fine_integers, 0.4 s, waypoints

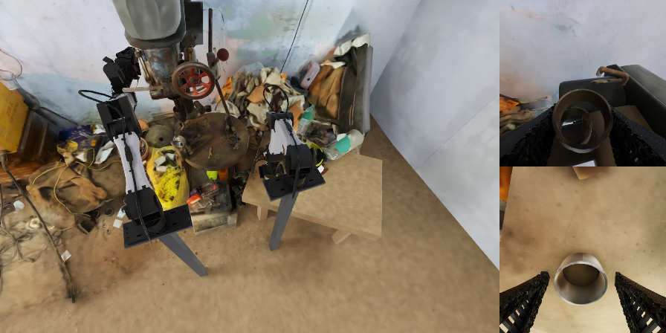R 299 -305 23, 14 -2 -99, -17 -99 -1, 92. L 742 206 621, 90 -39 18, -19 2 98, 62. Camera -341 49 1240, 51 -18 -84, -33 -94 0
29930,-30520,2292,31160,-2646,2226,9185,74181,20555,62086,12519,7650,10074,6223

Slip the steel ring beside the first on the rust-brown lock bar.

29933,-30520,2294,31160,-2647,2228,9280,74103,17526,61999,12774,7535,9560,2143
